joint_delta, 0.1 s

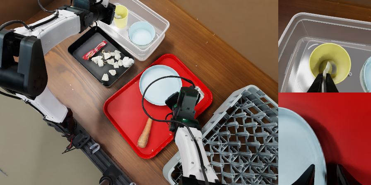R joints 33 114 63 -2 1 38, 394 11 27, 50 33 -80, 1 -93 -37, 27. L joints 28 102 67 -7 8 9, 450 450 150, 74 21 -64, 26 -96 -1, 5. Camera 142 4 772, 20 18 -96, 70 -72 1

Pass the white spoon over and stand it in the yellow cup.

R500501499501500500495 L500500500500500499495
